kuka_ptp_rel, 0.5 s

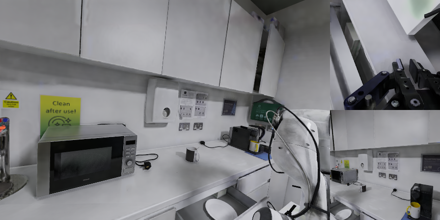R joints 76 29 13 -129 -46 106 77, 142 353 -100, 60 -55 -58, -43 40 -81, 19. Camera -132 960 489, 86 -50 -9, -49 -87 10

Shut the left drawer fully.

PTP_REL {A1 -1.56, A2 0.20, A3 -2.45, A4 0.59, A5 -2.36, A6 1.17, A7 -2.23}
GRIP(19.5)
